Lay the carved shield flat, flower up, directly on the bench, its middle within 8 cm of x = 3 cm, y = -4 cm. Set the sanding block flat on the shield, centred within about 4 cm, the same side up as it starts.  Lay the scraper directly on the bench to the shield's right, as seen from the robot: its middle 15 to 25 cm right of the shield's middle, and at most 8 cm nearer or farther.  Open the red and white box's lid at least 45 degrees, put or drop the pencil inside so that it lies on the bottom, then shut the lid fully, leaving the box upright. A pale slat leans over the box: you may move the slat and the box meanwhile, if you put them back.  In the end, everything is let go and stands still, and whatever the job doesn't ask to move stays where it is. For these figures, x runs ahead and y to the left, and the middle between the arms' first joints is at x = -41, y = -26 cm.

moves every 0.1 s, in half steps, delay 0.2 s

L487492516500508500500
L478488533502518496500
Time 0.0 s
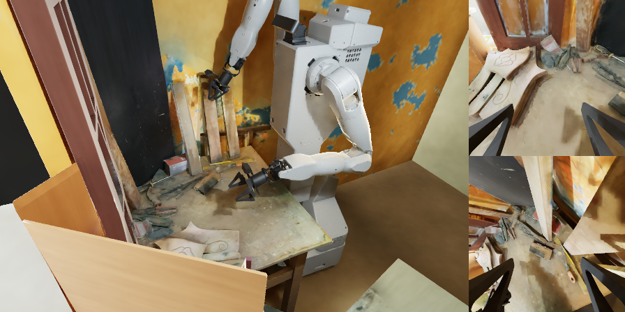C535 R471641588444581481526540588090e541496600 L497700475411535469468502595089e646694530

L457470554502532496500
L444458563502540496500
L432448577499546497500
L426442583499550497500
L423440584499552497500
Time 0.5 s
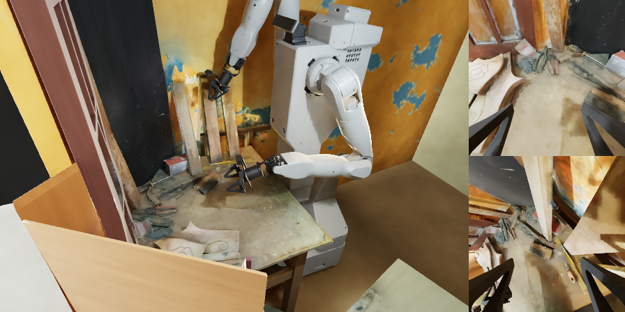C535 R471641588444581481526540588090e541496600 L488694488407537493493502600089e641696519

L422440583500552496500
L420448591500554496500e377502386
L415450609500558496500e360494389
L413458624498562495500e346486393
L409462635496566495500e330478402
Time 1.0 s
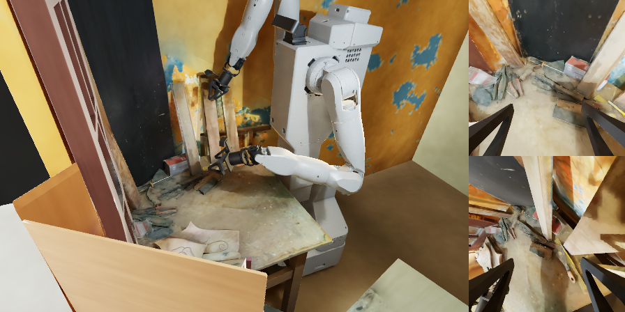C535 R471641588444581481526540588090e541496600 L474683507411538526529502596089e625699498

L407466652496572495500e314470412
L402470665496576495500e296460423
L398472677496580495500e280452437
L394470688496584495500e262440452
L397472683493582496500e265434465
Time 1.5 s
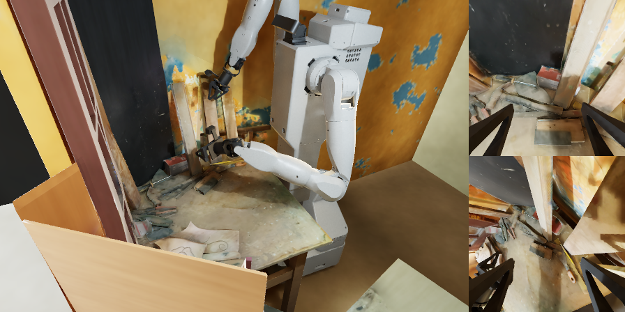C535 R471641588444581481526540588090e541496600 L461678529427541555561502580089e600697484

L400470678493580496500e268428480
L411470661495572497500e289430491
L423472645495564497500e311434501
L439476610495550497500e351444502
L455480576496534498500e392456503
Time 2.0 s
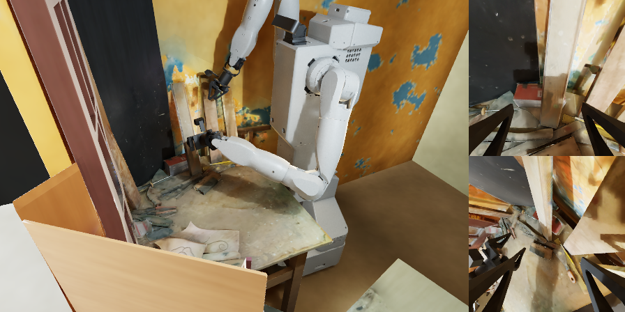C535 R471641588444581481526540588090e541496600 L451677549448543574582502557089e577691480

L469482545498520499500e430470503
L482484517500506500500
L495494504
L503504504
L501504503
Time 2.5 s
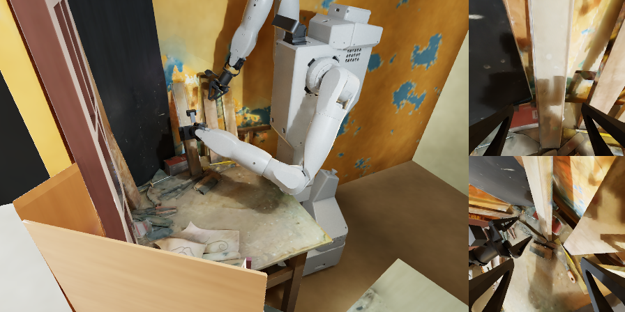C535 R471641588444581481526540588090e541496600 L443673561462545581591503541089e560684480

L501504503
L503504504
hold
hold
hold
hold
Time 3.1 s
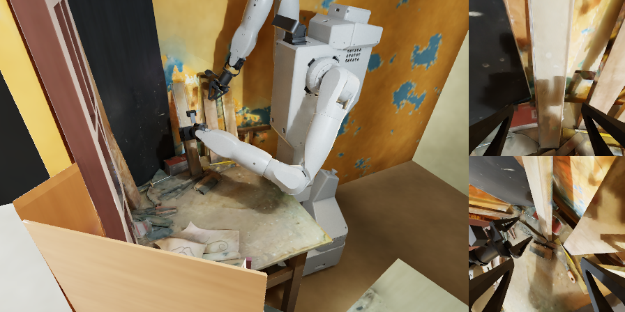C535 R471641588444581481526540588090e541496600 L444674561462545581591502541089e560685480

L495506513
L490512527
L484518546
L482520559
L481518553
L484514543
L483512532
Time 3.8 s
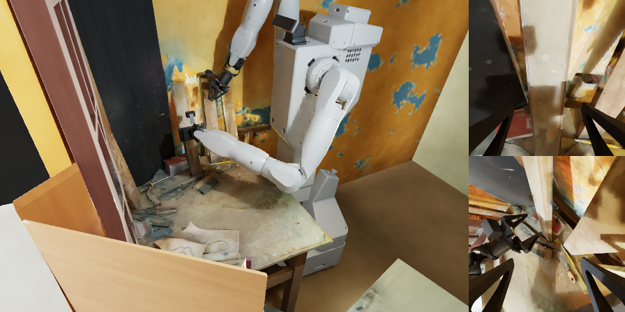C535 R471641588444581481526540588090e541496600 L442678568463545581591500541089e558686485

L483510527
L484508525
L484506525
L491502518499500502494
L494498506499500502494
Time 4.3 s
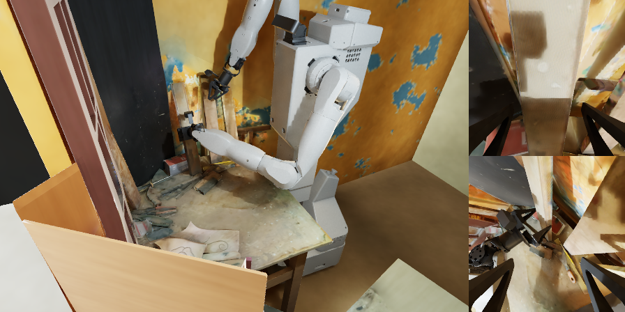C535 R471641588444581481526540588090e541496600 L438682577463545582591500541089e555687491

L496496500499500502488
L496498498499500502488
L496496498499500502488
L498498499499500502488
L498498499499500502488
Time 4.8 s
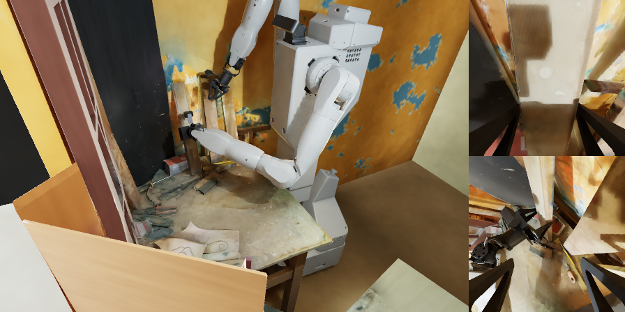C535 R471641588444581481526540588090e541496600 L438683579463545581591500541072e554686493

L498498499499500502494
L498498499500500500494
L498498499500500500494
L498498499499500502504
hold
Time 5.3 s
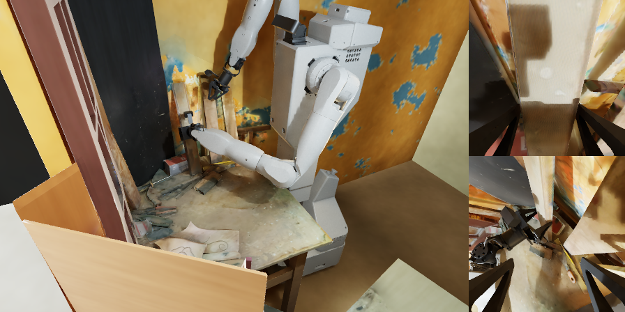C535 R471641588444581481526540588090e541496600 L438683579463545581591501541071e554686493

hold
L501484494
L504470488
L508454486
L507438483
L506440485
L504452488
L505474498
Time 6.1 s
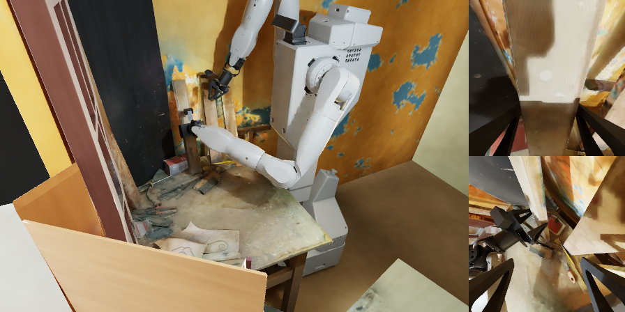C535 R471641588444581481526540588090e541496600 L438677575462547580591502542071e553685490

L505486503
L504490505
L505488503
L504490502
L502494501
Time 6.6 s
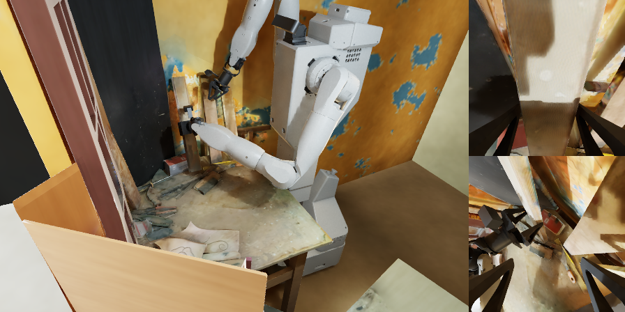C535 R471641588444580481526540588090e541496600 L439674574462546580591502542071e553684489

hold
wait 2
L500498479501494498500
L499498459501488498500
L501496426502478501500
L502504399500470500500
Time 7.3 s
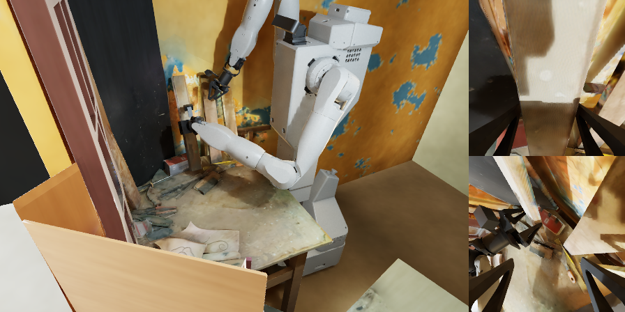C535 R471641588444580481526540588090e541496600 L439672574462546581591501542071e553684489

L495510382499466497500
L489522381498464495500
L470530386498462495500
L456528392497462496500
L451532410496468495500
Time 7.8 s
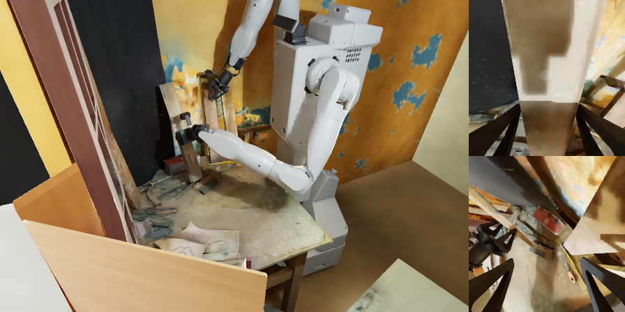C535 R471641588444580481526540588090e541496600 L435672545440546566574500567071e564688483

L450530423496472495500e491498504
L458528451497480496500
L467524469499486497500
L471522487498492499500
L474524497
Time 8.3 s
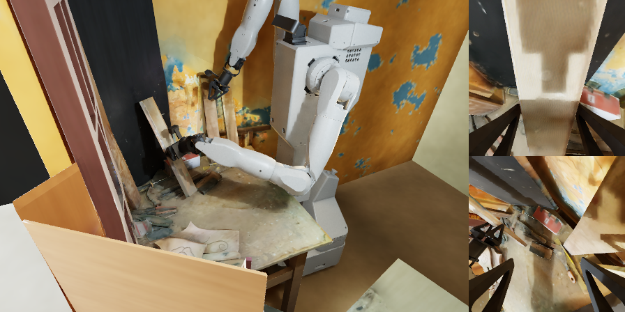C535 R471641588444580481526540588090e541496600 L424679524427550547555500584071e565689484

L478524504499498502500
L478524507
L480524512
L481524515
L488512510
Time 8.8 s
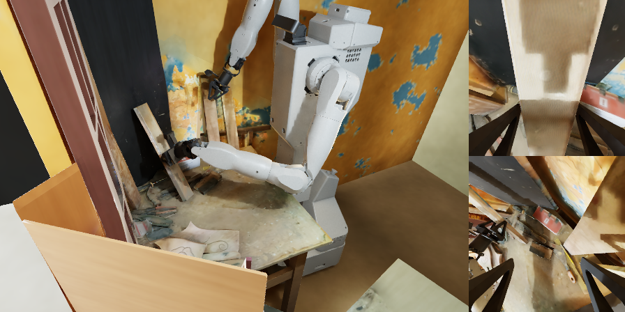C535 R471641588444580481526540588090e541496600 L419685523426550545552500585071e563689487

L495506504e498496495
L499504502497500501520e500498491
L498502499497500501520
L500506500498500499514
L503514499
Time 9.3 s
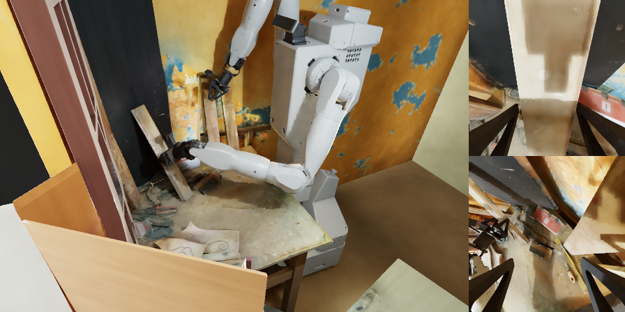C535 R471641588444580481526540588090e541496600 L417685524425549545552500585082e561688488

L502512501
L503508499
L500506500
L500504500
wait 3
L516490491
L531480480
L560470473497504496500
L577462466497508494500
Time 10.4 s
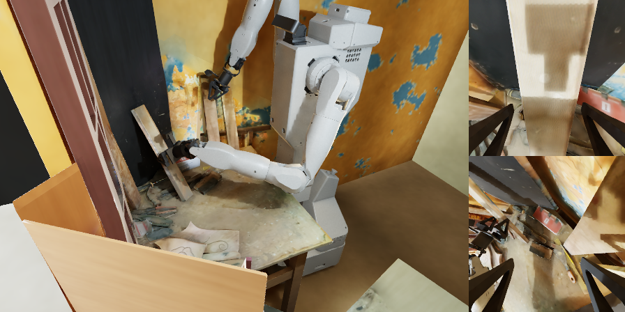C535 R471641588444580481526540588090e541496600 L418684524425549545552501585089e562688486

L581480501493526480500
L574502535487542468500
L558512556482548465500
L542500552483546468500e426392397
L531504548479552475500e411380407
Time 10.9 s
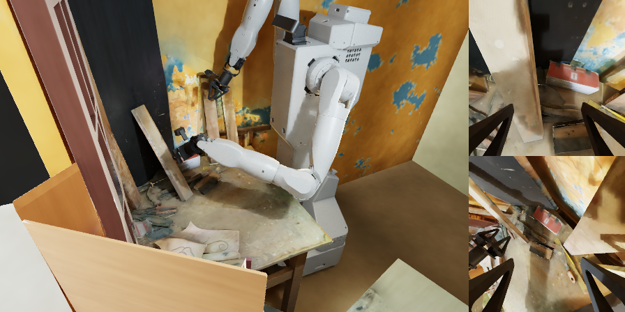C535 R471641588444580481526540588090e541496600 L438683527447563557570494571089e566683471

L532514551474562477500e398370423
L519520549467574489500e390370443
L508520552463584501500e383370464
L497520548459590512500e380376483
L489522546456596519500e378382503
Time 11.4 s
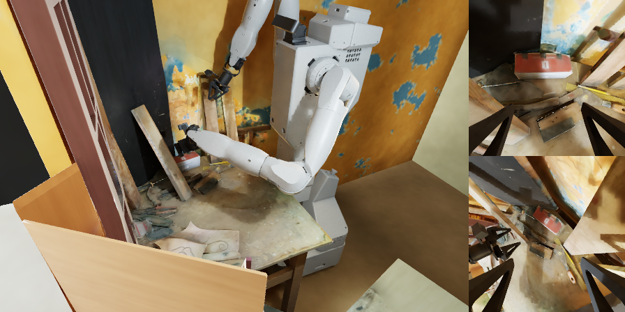C535 R471641588444580481526540588090e541496600 L444686539475575562588490547089e553667459

L483522545455600524500e379392522
L480520550456602527500e383404540
L477518551458600527500e393416552
L474512549463592528500e404430560
L474506549469580524500e420444561
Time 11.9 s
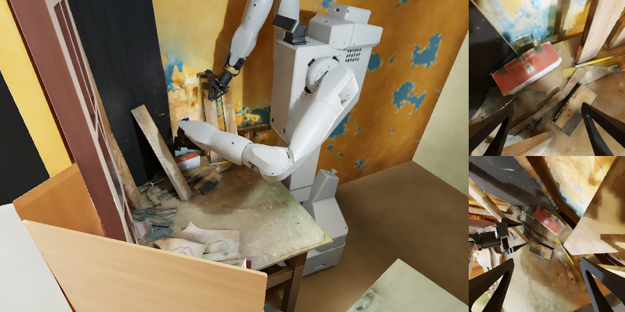C535 R471641588444580481526540588090e541496600 L444691546495585553600504503089e537653459

L476498553477564522500
L482502547481558519500
L485510540479558518500
L485514540478556515500
L485510542477556517500
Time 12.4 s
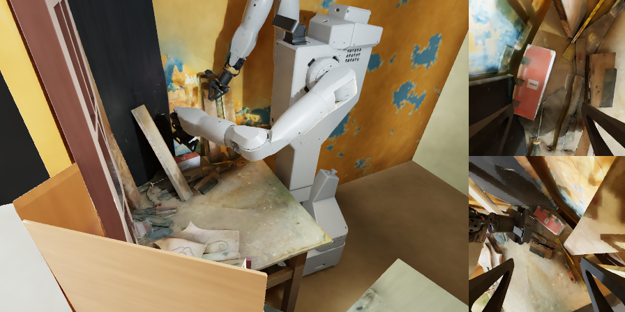C535 R471641588444580481526540588090e541496600 L439696557504596526573515433089e519640473

L484512546480552516500
L484518543482546513500
L486538535485532508500
L488554527485520503500
L490546522491508500500e498532551
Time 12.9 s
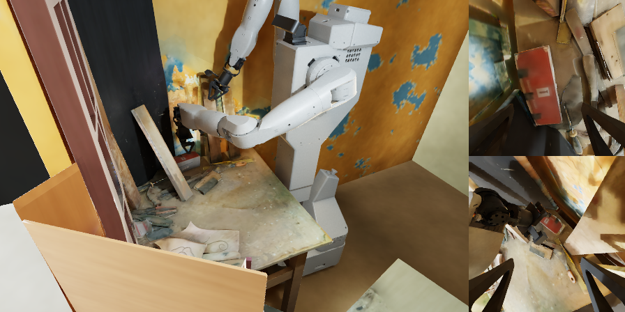C535 R471641588444580481526540588090e541496600 L435702565500600506536506407089e512636485

L495540518495504497500e504538543
L504526514
L505514503
hold
L498496504
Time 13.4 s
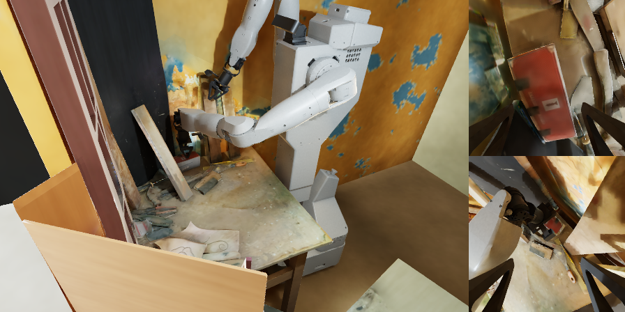C535 R471641588444580481526540588090e541496600 L434712568501600500530500404089e511641494

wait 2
L495512504
L494526508
L494532511500502500500
L501534512
L504534509e513532518
